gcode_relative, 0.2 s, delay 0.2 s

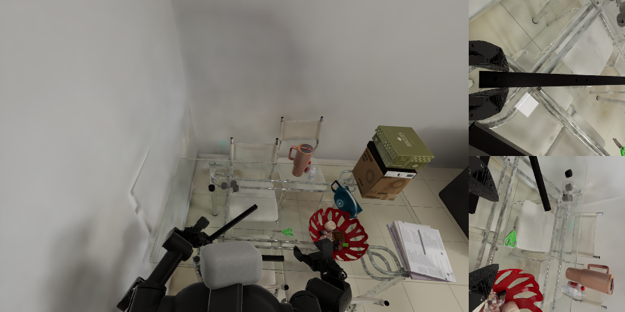R 379 -341 222, 79 21 -58, 26 -96 0, 92. L 456 142 32, 38 -42 -82, -74 -68 1, 25. Camera -119 -22 1303, 70 3 -71, 6 -100 1

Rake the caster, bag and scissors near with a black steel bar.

T2 G91 G1 X-10.3 Y26.3 Z-0.4 A0.3 B0.2 C7.3 S0.0
